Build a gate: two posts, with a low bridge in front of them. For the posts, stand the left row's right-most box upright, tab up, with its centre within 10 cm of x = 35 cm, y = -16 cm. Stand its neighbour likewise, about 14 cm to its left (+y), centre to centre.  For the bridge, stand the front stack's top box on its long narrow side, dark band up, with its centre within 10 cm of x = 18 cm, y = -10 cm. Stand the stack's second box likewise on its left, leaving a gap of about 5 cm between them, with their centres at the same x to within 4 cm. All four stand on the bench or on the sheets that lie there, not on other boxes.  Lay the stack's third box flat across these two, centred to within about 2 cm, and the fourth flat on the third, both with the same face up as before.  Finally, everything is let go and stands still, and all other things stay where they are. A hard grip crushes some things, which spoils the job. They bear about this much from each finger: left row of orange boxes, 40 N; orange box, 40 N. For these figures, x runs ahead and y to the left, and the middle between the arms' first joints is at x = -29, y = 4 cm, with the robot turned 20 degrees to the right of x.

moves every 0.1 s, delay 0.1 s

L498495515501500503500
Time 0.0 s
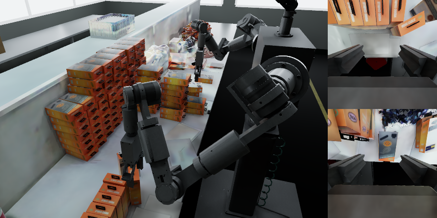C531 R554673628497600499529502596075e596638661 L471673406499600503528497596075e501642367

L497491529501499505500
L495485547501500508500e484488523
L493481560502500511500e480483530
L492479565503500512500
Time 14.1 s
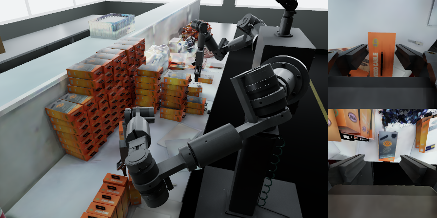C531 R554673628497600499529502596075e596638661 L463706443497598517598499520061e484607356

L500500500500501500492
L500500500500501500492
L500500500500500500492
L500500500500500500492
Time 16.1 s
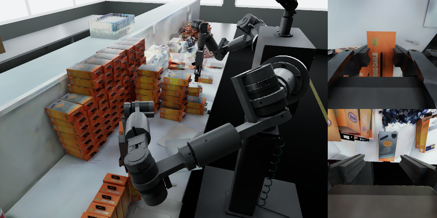C531 R554673628497600499529502596075e596638661 L463699443497598518598499519038e483606357

hold
L502499515
L504499530
L495498547
L484498557500502501500
L476498563500503501500
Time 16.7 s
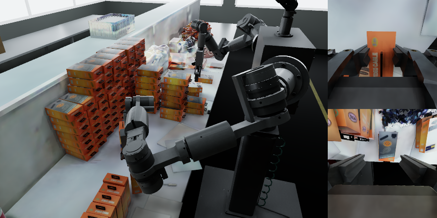C531 R554673628497600499529502596075e596638661 L460699460497598517598500519038e480608373

L471498562500503500500
L468497563e501501572
L467499561500501500500e508499575
L477501552
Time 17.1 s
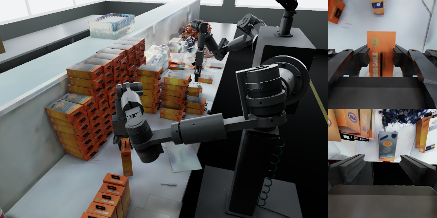C531 R554673628497600499529502596075e596638661 L448700483497599517599500515038e479608398

L481500544501502500500
L491508526
L497514512
L500514503
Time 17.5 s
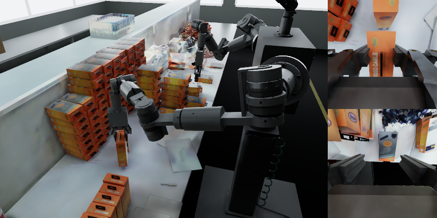C531 R554673628497600499529502596075e596638661 L441703498498598518599500513038e483607420

L500512501
L500506500
hold
hold
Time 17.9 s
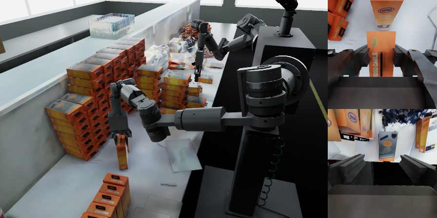C531 R554673628497600499529502596075e596638661 L441706498498598517599500513038e485608421

hold
L500500500500500500529
L500499500500500500529
L500499500500500500521
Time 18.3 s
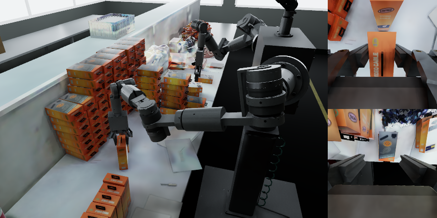C531 R554673628497600499529502596075e596638661 L441706498498598517599500513062e485608421

L500499500500500500505
hold
hold
R494490502495502505500 L500486494
R488480504490503509500 L501472488
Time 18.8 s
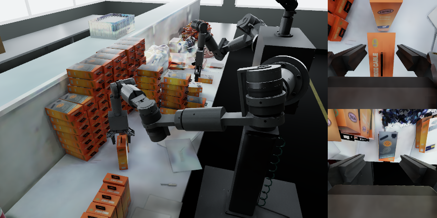C531 R553671628494600496530505595075e600637663 L441704497498598518599499513067e483607417

R482469507485505515500e539483526 L502464481503501500500
R477460508481507520500e552485525 L505459475506501500500
R476456509479507521500 L511468470513503500500
R476455510478507521500 L515478466518505500500
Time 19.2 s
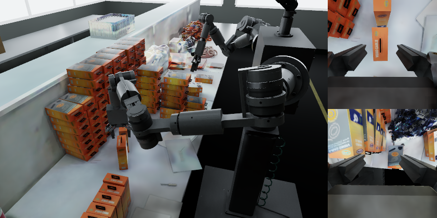C531 R545657631470592476532533589075e612635669 L444689490499597526599499511067e479605400

R477458509479507520500 L521487458525506500500
R479461508480507518500 L527491455530508499500e537533384
R484471506486505513500 L528493449531507498505e552530393
R489481504490503509500 L530492451532507498505
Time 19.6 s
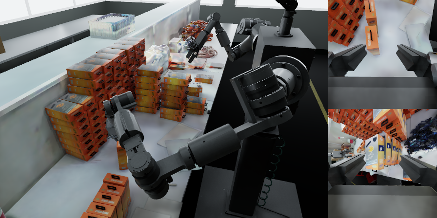C531 R535640635444570456525565572075e621641664 L453682474504579561600498497067e487615357

R495491501495501504500 L528493453530506497506
R499498500 L527493456529505496500
L522495468521503496500
L516497479513502497500
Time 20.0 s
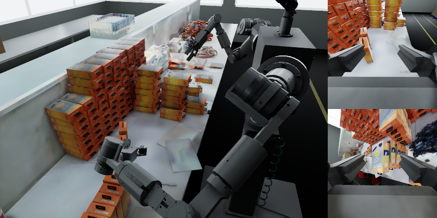C531 R533636636439564453523571567075e621644661 L464678456513546588599501485071e509625332

L508498491506501499500
L502499498e504506502
Le502505503
hold
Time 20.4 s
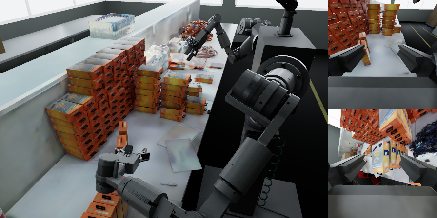C531 R533636636439564453523571567075e621643661 L467677452514537592599501484072e515630330

hold
hold
R494503488504499497500
R488507476509499494500
R481510462515498491500
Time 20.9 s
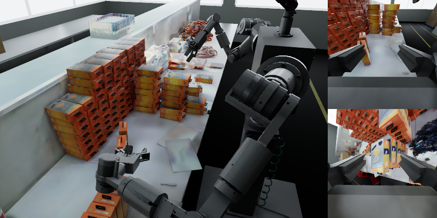C531 R531638630444570456526566571075e613640663 L467677452514537592599501484072e515630330

R476513450519497489500
R474513446521495488500
R472513445521495487500
R470510444521496488500
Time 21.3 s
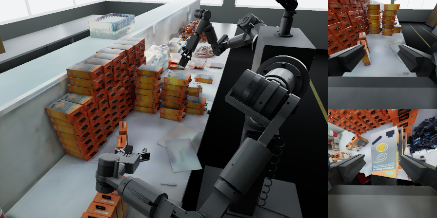C531 R523645610459587474532541585075e588630662 L467677452514537592599501484072e515630330

R470508442521496488500
R473510444520495488500
R475509448518496489500
R482507464513498492500
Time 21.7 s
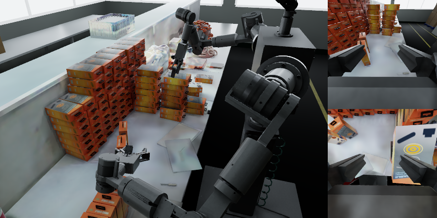C531 R511650587478598500532507594075e551620635 L467677452514537592599501484072e515630330

R489504475508498495500
R496503487503500497500
R499501496
hold
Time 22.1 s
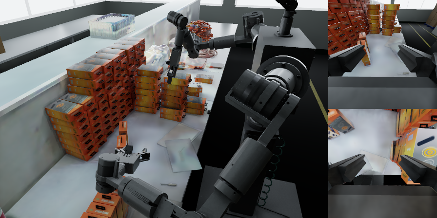C531 R507652578485598509530496595075e544620616 L467677452514537592599501484072e515630330

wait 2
R499515504
R499529508
R501533512
R502531513501501500500
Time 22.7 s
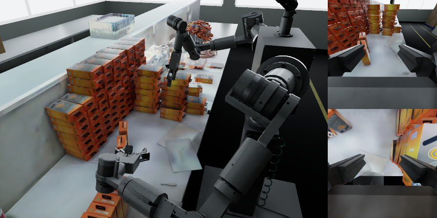C531 R507660580485598509530496595075e546623619 L467677452514537592599501484072e515630330

R508518515
R514506516
R514502515
R513501514
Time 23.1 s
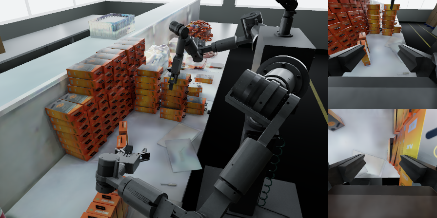C531 R511666587484598510531495595075e552629626 L467677452514537592599501484072e515630330

R513500514
R512500513
R512500513
R511500512
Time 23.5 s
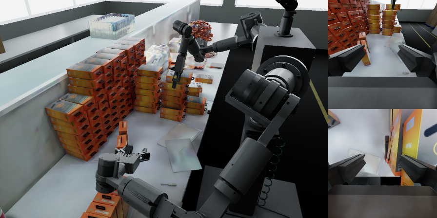C531 R515666592484598510531495595075e555630630 L467677452514537592599501484072e515630330

R506492502
R500482492
R499473495499500500500
R500468501498500501500
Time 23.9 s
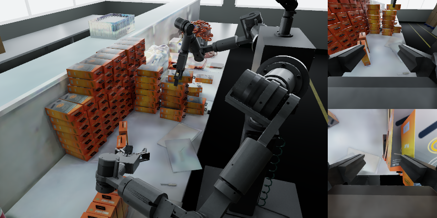C531 R518660592485598510531495595075e554628631 L467677452514537592599501484072e515630330

R503474510493502502500e500486519
R506481517488503503500e514493535
R512486531480505505500
R515488540473506506500
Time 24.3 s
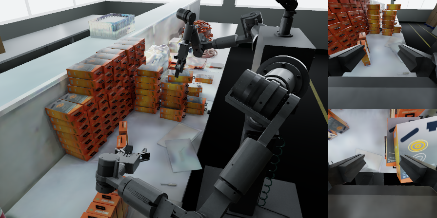C531 R519651598481598496534510593075e558625639 L467677452514537592599501484072e515630330

R518489546470507506500
R520490550470509506500e602516562
R518491543471508507500e599516541
R519497538473506506500
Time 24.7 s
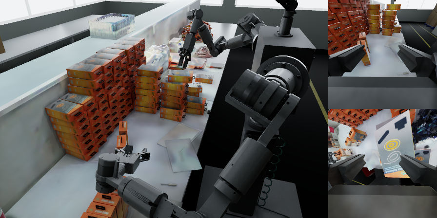C531 R526645617468585457539553575075e591634662 L467677452514537592599501484072e515630330

R515507526475506509500
R513516514477505512500
R513525509474504515500
R514530507473504517500
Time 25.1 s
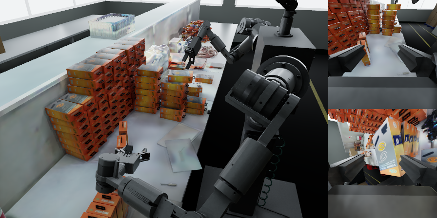C531 R531648627452557433531582548075e620646658 L467677452514537592599501484072e515630330

R512527506474505517500
R511525505475504516500
R508519503481502511500
R506512502488502507500
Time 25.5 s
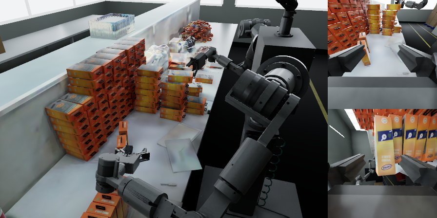C531 R536660629440517422510599513075e632659640 L467677452514537592599501484072e515630330

R503505501494501503500
hold
hold
hold
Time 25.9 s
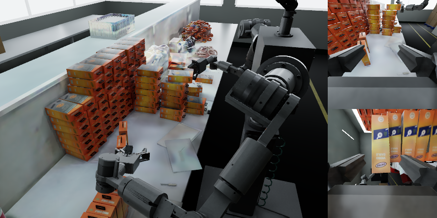C531 R537662630438507422505600505075e631661637 L467677452514537592599501484072e515630330

hold
R492499493499498501500
R485497485498495502500
R485496484499495503500
R486497485499496503500
R492498492499497501495
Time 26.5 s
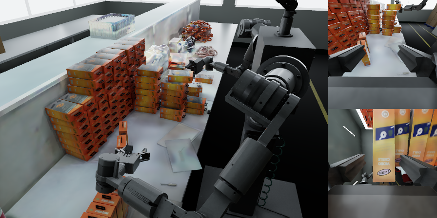C531 R531660624443503418501600503075e626661636 L467677452514537592599501484072e515630330

R498499498500499500495
R500500499500500500495
R500500500500500500491
R500500500500500500491
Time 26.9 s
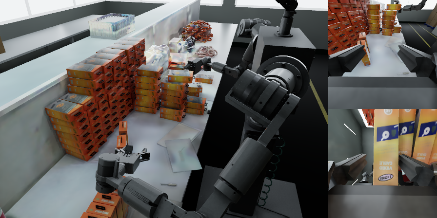C531 R530660623444503417500600503069e623661636 L467677452514537592599501484072e515630330

R500500500500500500491
R500500500500500500491
R500501500500500500491
R500500500500500500491
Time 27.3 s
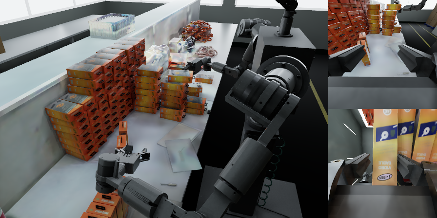C531 R530660623444503417501600503054e623661636 L467677452514537592599501484072e515630330

R500500500500500500491
R500500500500500500491
R500500500500500500491
R500500500500500500491
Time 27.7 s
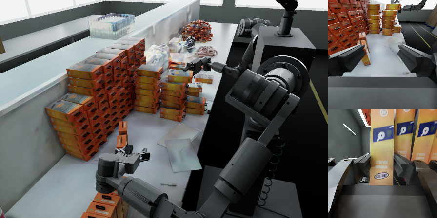C531 R530660623444503417501600503044e623661636 L467677452514537592599501484072e515630330

R500500500500500500491
R500500500500500500495
R500500500500500500495
R500484500500500500495
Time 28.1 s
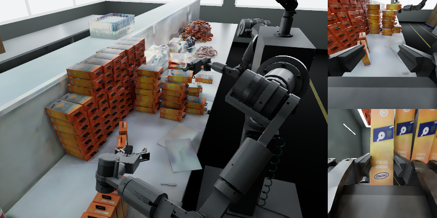C531 R530660623444503417501600503043e623661636 L467677452514537592599501484072e515630330

R500467500500500500505
R500467500
R500471500
R500485500
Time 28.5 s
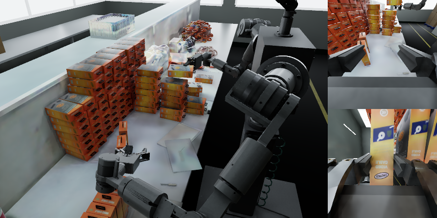C531 R531648623444503417502600503043e623661637 L467677452514537592599501484072e515630330

R500496500
hold
hold
R495500487506499500500
R490501474511498500500
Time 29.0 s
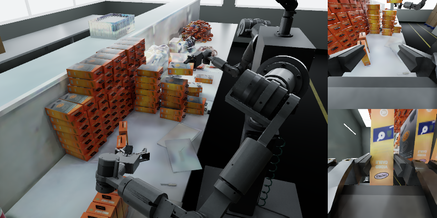C531 R530646621444507417501600507043e622661637 L467677452514537592599501484072e515630330

R485501458517497500500
R480502445523496501500
R478502440526495501500
R478502440526495501500
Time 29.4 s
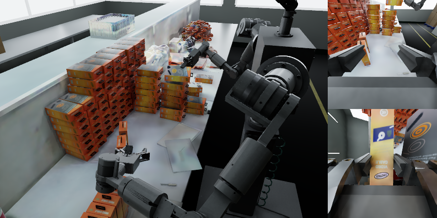C531 R524647603448528419500594533043e617661635 L467677452514537592599501484072e515630330

R476507440526494502500
R474513441525494501500
R472520445524495501500
R471525448524496502500
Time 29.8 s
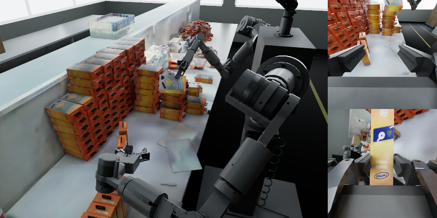C531 R513652577455557431496576565043e601660632 L467677452514537592599501484072e515630330

R471533454522496501500
R471538457520496501500
R471540456520496501500
R472542458520496501500
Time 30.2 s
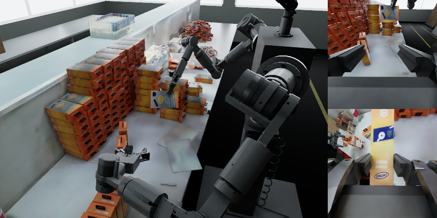C531 R501668558458576451491551586043e583657622 L467677452514537592599501484072e515630330

R472541458520496501500
R473541458520496500500
R471539456519496501500
R471540456519496501500
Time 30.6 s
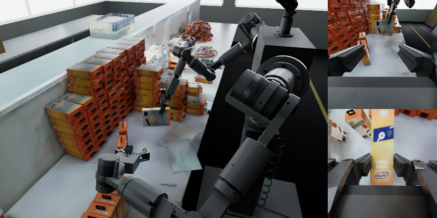C531 R489686540460587473486523596043e570653605 L467677452514537592599501484072e515630330

R476543462516496500500
R479544468514497501500
R488539477508498501500
R494537489
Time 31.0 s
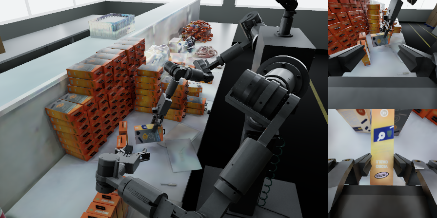C531 R480707523460591491480501598043e563648586 L467677452514537592599501484072e515630330

R498529492
R499520497
R500514499
R500511499
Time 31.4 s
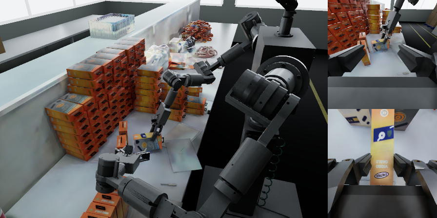C531 R479717523460591492481501598043e565649583 L467677452514537592599501484072e515630330

R500506500
hold
hold
hold
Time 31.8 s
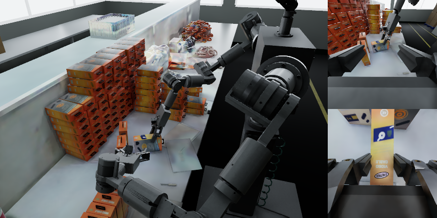C531 R479718523460591492481501598043e565649583 L467677452514537592599501484072e515630330

R500499500500500500532
R500498500500500500532
R500499500500500500523
R500500500500500500505
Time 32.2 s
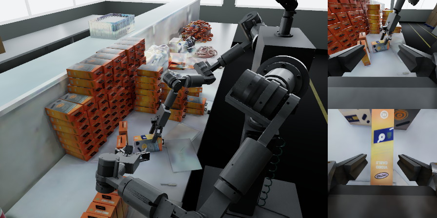C531 R478718522460591491481501598073e565649583 L467677452514537592599501484072e515630330

hold
hold
R500486501
R500472503
R502462511501502499500
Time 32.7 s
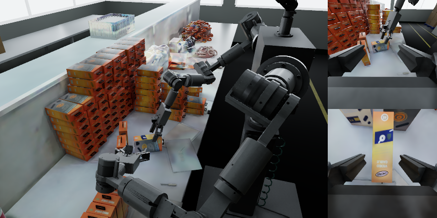C531 R479714522460591491480501598073e564648584 L467677452514537592599501484072e515630330

R505457519501503498500
R511460531500507497500
R516464543501510496500
R519467550501511494500
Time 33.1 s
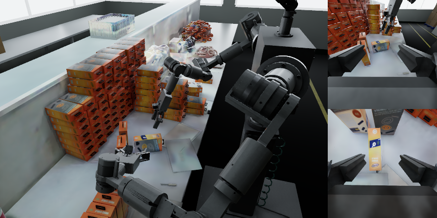C531 R483697532463593495488500599073e560645588 L467677452514537592599501484072e515630330

R520467551501512494500
R520466553501513494500e494494514
R520465553501513494500e493492513
R521466553501513494500
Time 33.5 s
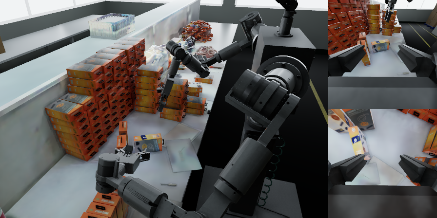C531 R492682554472596502506499600073e557642596 L467677452514537592599501484072e515630330

R522467552501513494500
R519469548501512494500
R517472543501510495500
R512479531501507497500
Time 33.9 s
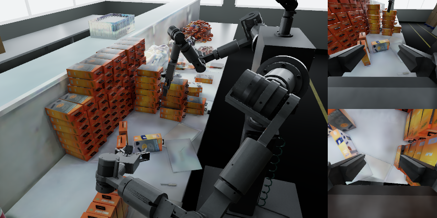C531 R500669575481598508524496597073e553637603 L467677452514537592599501484072e515630330

R508486521500505498500
R504493511500503498500
R501498503
hold
